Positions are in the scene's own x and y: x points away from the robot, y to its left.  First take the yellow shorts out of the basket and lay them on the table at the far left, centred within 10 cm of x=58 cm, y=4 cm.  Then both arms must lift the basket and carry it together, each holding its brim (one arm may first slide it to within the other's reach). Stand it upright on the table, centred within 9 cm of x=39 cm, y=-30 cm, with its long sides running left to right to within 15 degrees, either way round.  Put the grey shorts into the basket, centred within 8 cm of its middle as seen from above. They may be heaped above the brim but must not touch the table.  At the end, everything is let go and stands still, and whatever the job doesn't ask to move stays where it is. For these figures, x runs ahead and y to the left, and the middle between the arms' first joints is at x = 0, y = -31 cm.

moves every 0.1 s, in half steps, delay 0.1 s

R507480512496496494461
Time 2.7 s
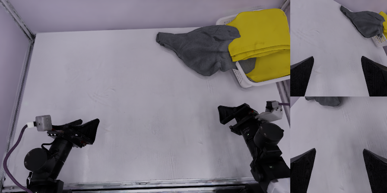C566 R567685315493536593581556484088 L445672303531512594577439482088

R515458525492492490461
R526422547487484479472
R535388566487480473500
R539384572484474467500
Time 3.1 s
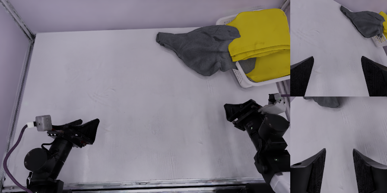C566 R570679319492541591584552483049 L445672303531512594577439482088

R539400568478470465500
R539434560474470467500
R539456556473472471500
R536466548477474473500
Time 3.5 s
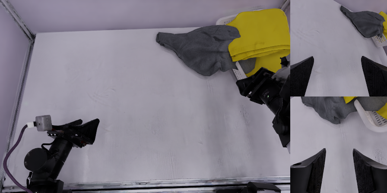C566 R577663333490551586592538488049 L445672303531512594577439482088

R538472552479476475500
R541476558481476475500
R543478560483478475500
R547484562485478475500
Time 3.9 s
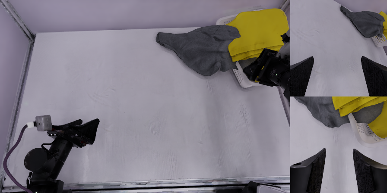C566 R583660344488561578596527494049 L445672303531512594577439482088

R547486564485478475500
R549488564487480477500
R551490567487480477500
R549494562485480479500
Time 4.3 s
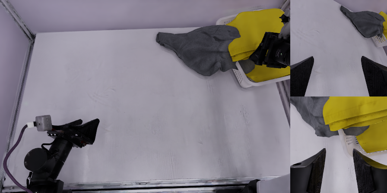C566 R590659356488568573599516502049 L445672303531512594577439482088

R547494558487482479500
R534496536489486485500
R529498523489488487500
R527496519491490488500
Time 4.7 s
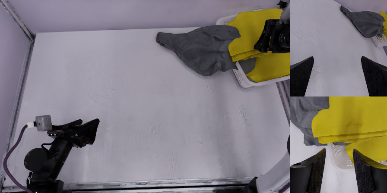C566 R595659366488573568599509508049 L445672303531513594577439482088

R529490525493492488500
R529494521492492490500
R527498513492494492500
R526498507494496492500
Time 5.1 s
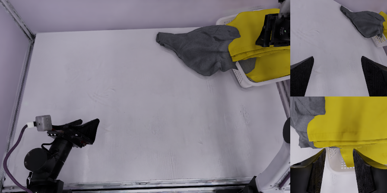C566 R598659372488575565599505513049 L445672303531513594577439482088

R524496505494498492500
R522492507496498492500
R523492511496498492500
R522496507496498494500
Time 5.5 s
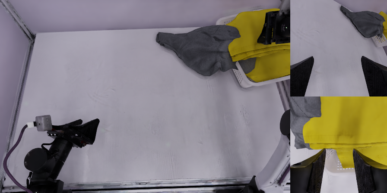C566 R600659374488576564599502515049 L445672303531513594577439482088

R518498501496498496500
R516498495
R514494493
R512490497
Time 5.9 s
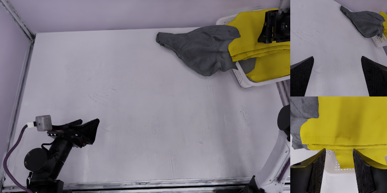C566 R601660375488578562599502516049 L445672303531513594577439482088

R512490499
R512490499
R512494499
R508496498
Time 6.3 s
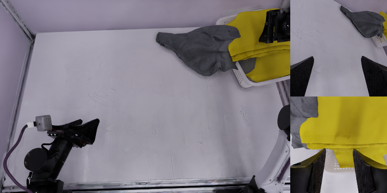C566 R601659374489578562599501516049 L445672303531513594577439482088

hold
hold
hold
hold
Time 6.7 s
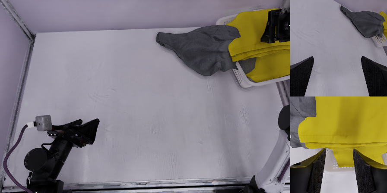C566 R602658374489578562599501516049 L445672303531513594577439482088

R500506504500510500500
R500510504500520500500
R502518508502534500500
R502520508504544500500
R499502512510552498500
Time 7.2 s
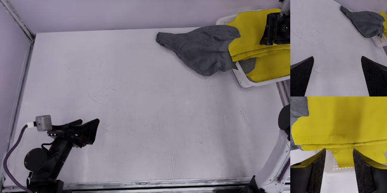C566 R604665374495581559600501508049 L445672303531513594577439482088

R497478518516556497500
R499468520520558495500
R503474516518560497500
R505488512516550497500
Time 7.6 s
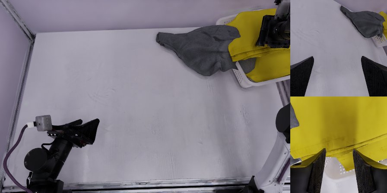C566 R604669375510581558599499485049 L445672303531513594577439482088

R508494510514540499500
R506494508514528499500
R504490510514520499500
R500488510512512499500
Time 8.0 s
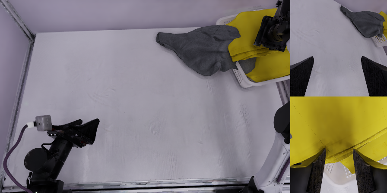C566 R605673376521580556595498468049 L445672303531513594577439482088

R498488510512508499500
R494492508510506498500
R494496508510504498500
R492494506510504500500
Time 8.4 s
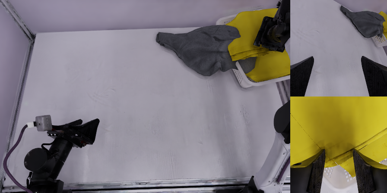C566 R606674377523579557594497465049 L445672303531513594577439482088

R490490504508502500500
R488488503508502502500
R488488503508502502460
R488488503506502502460
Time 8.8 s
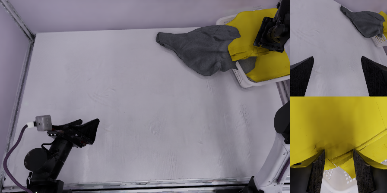C566 R606674378524578557594497465045 L445672303531513594577439482088

R488490501506502502460
R488506497500502502486
R490506498500500502490
R492504496498500500491
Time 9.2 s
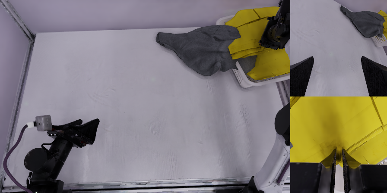C566 R606672379525576560593499464009 L445672303531513594577439482088

R492504496498498502491
R492504496
R494504496
R494504496
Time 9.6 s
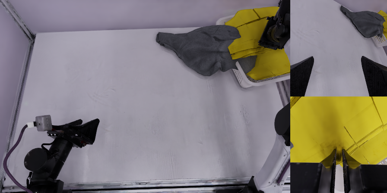C566 R606672379525576560593499463009 L445672303531513594577439482088

R496504496
R496504496
R496504496
R498504496
R498504496
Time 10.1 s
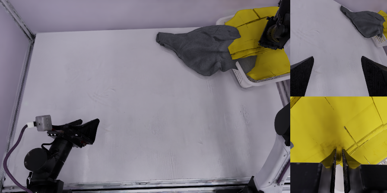C566 R606672379525576560593499463009 L445672303531513594577439482088

R498504496
R498504496
R498504496
R498504496
R498504496
R498492494
R498482492
R499462488
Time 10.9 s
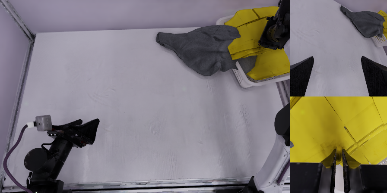C566 R605672378524576560593499464009 L445672303531513594577439482088

R501444486
R505418484504500496491
R507400488512500493491
R503382484518498491491
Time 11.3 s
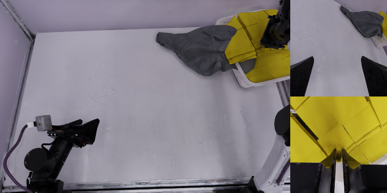C566 R604668375522579557594500465009 L445672303531513594577439482088

R499356480527496489491
R495324478537492486491
R501340488539494486491
R502332490543494486491
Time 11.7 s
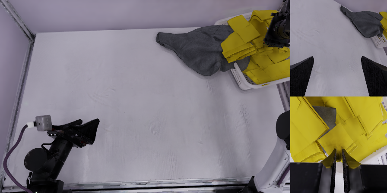C566 R601659370520578559595499468009 L445672303531513594577439482088

R490338494543494484491
R478340491545494484491
R458344492547490484491
R448348491549486486491
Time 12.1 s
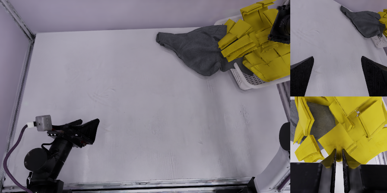C566 R596646366518573566597500474009 L445672303531513594577439482088

R446364491545486488491
R442390503543486490491
R437410513540486492491
R429424515538486494491
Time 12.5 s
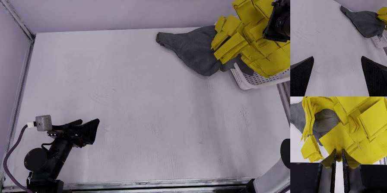C566 R584635360511567574599500485009 L445672303531513594577439482088

R455424520538492496491
R455418522540494496491
R451418520542494496491
R435422517542492498491
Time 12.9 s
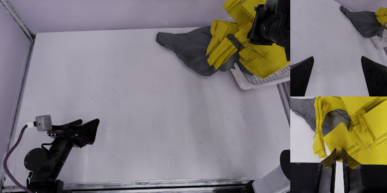C566 R573634358504564576600500494009 L445672303531513594577439482088

R445422519540494498491
R445420523540496500491
R445424525540496502491
R431430523540494502491
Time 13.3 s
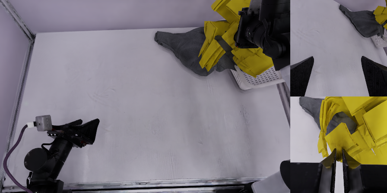C566 R561633356498561579600499503009 L445672303531513594577439482088

R445430523538496504491
R443430525538496506491
R439434527538496506491
R425440524536492506491
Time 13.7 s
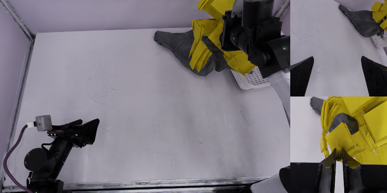C566 R550633355492557582599498511009 L445672303531513594577439482088

R441438525534496508491
R439436527534496510491
R437442529534496510491
R422446530536494510491
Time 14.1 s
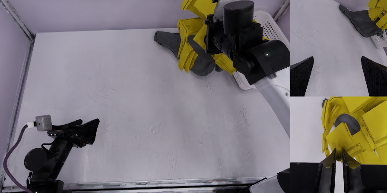C566 R538632354486554583598497519009 L445672303531513594577439482088

R436446533533496512491
R436446539535496514491
R434446547535498516491
R420450548537494518491
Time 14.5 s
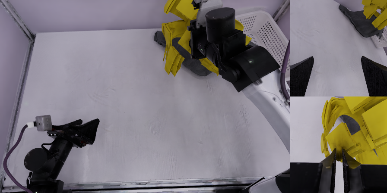C566 R527634352478551583596497527009 L445672303531513594577439482088

R428448547535496516491
R426442546537496518491
R429432551539496522491
R421434554541496522491
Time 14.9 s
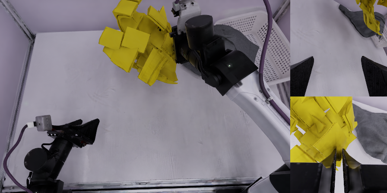C566 R514638351470549581593498536009 L445672303531513594577439482088

R437436553539498520491
R431440551537498520491
R426438548539496522491
R411434550541492524491
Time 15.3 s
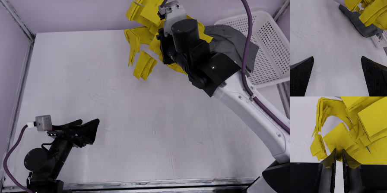C566 R505640353464546581591499541009 L445672303531513594577439482088

R424430546539494524491
R422432546537492524491
R420426548539492526491
R407418552541492528491
